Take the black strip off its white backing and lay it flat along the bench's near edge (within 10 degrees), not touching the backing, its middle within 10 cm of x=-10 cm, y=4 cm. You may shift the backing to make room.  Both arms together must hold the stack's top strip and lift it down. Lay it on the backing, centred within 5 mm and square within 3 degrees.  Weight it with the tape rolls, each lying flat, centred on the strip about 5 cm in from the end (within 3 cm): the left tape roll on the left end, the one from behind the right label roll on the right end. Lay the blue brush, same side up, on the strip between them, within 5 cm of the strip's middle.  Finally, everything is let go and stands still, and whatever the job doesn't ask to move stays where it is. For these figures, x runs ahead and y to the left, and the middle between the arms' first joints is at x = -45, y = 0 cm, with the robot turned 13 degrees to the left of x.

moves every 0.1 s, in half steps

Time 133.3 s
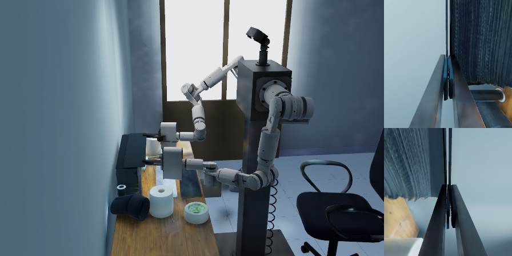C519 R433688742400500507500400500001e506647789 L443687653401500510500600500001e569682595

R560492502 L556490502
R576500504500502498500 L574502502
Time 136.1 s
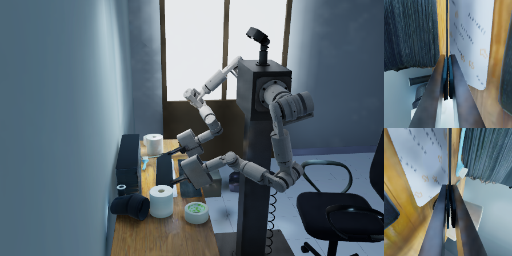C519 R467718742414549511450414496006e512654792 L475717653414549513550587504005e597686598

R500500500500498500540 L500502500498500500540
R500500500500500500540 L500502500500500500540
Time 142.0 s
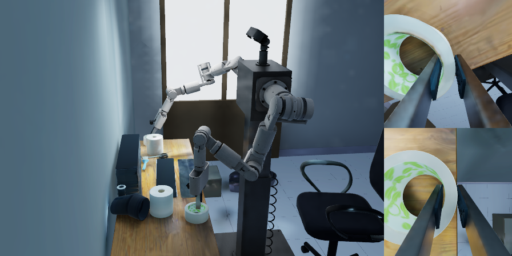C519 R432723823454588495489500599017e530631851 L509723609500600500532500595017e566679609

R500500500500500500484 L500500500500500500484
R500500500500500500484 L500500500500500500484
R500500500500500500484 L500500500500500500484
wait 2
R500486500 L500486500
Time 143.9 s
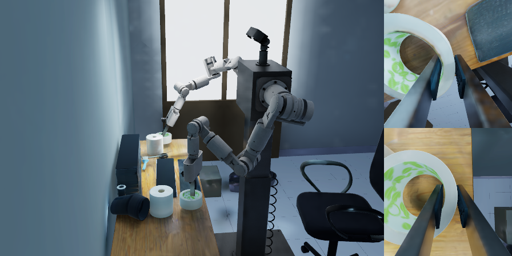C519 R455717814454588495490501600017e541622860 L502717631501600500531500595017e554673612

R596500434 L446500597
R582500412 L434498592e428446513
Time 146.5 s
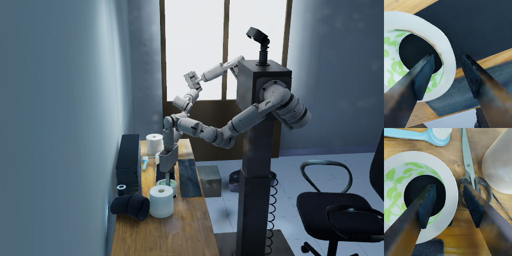C519 R459722749454588496489499599038e508638819 L473722662500600500532500595037e522638616

R500474500
R490458497500504502506
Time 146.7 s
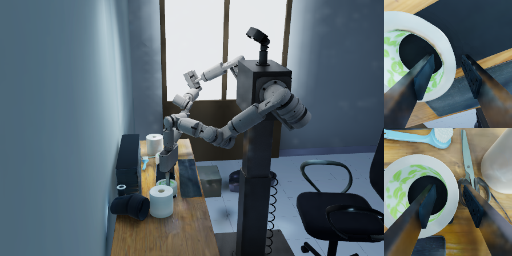C519 R459719749453588496490500599040e507636818 L473722662500600500532500595037e522638616

R481444494500508502506
R451462489499516506500
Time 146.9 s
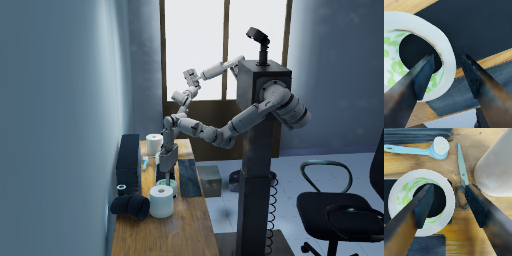C519 R455713749452588498494499600044e505634817 L473722662500600500532500595037e522638616

R425482482499524510500
R416498477501528510500
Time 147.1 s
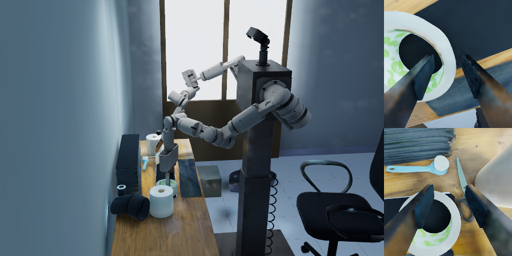C519 R447712747449586503504499600044e503635810 L473722662500600500532500595037e522638616

R412506477501528510500
R438506481499520508500
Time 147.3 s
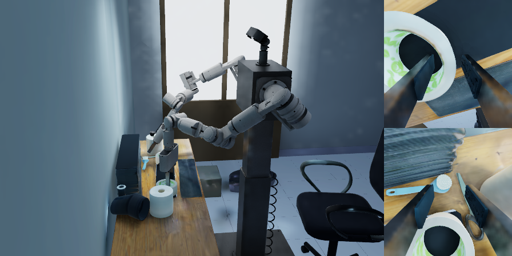C519 R438713745446584508514499599044e502636802 L473722662500600500532500595037e522638616

R461502488499512506500
R483502492500506502500 L500488500
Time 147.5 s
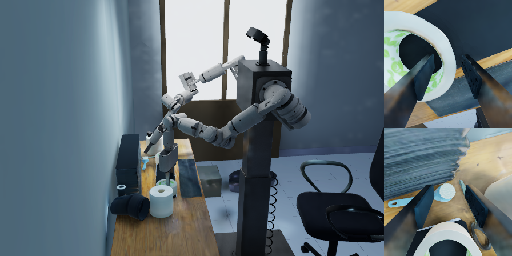C519 R434713744445583510518500598044e502637799 L473722662501600500532500595037e522638616

R496500496 L500474500
L503450492
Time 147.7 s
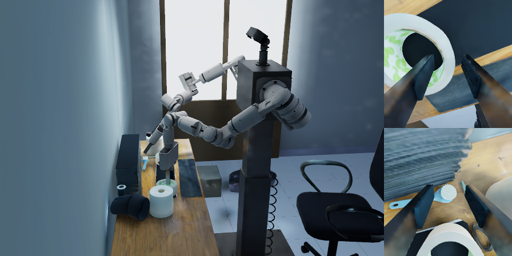C519 R434713743445583510518500598044e501637798 L473718662500600500532500595037e522638615

L508432485
L525430456
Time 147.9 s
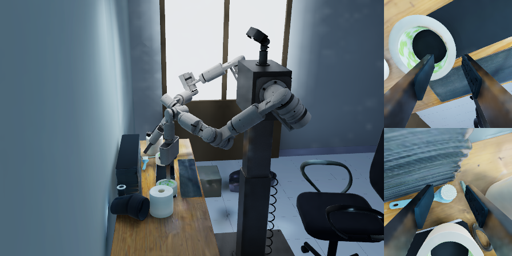C519 R434713743445583510518500598044e501637798 L475710660500600500532500595037e521638611

L539432434
L544436422
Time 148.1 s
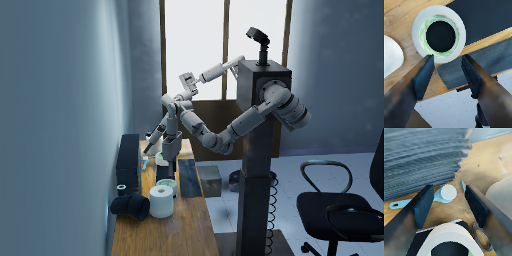C519 R434713743445583510518500598044e501637798 L479702652499600500532500595037e521641603

L551448415
L537466436
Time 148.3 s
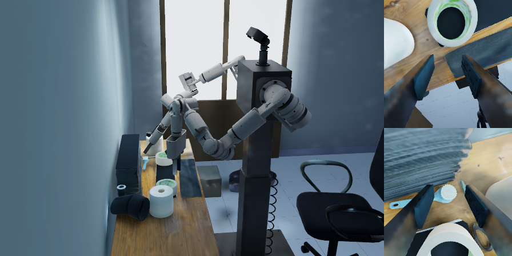C519 R434713743445583510518500598044e501637798 L484697643500600500532500595037e522644596

L525478458
L510490479
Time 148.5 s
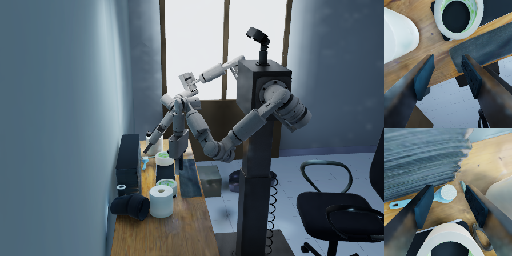C519 R434713743445583510518500598044e501637798 L486695640499600500532500595037e522645593

L502498496
hold
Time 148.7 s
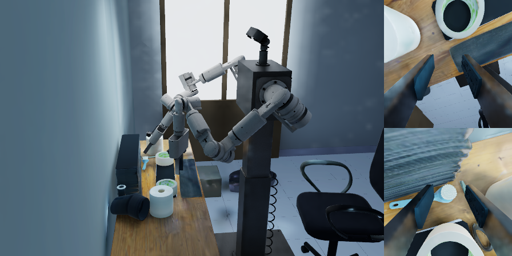C519 R434713743445583510518500598044e501637798 L486694640499600500532500595037e522645593

hold
R498510500502500504500
R498520500501498508500
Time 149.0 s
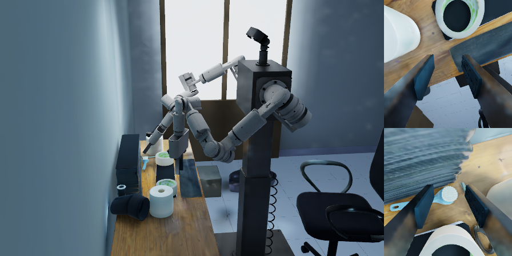C519 R433713743444582511519500598044e502637798 L486694640499600500532500595037e522645593

R496534500503496512500
R494544501504498517500
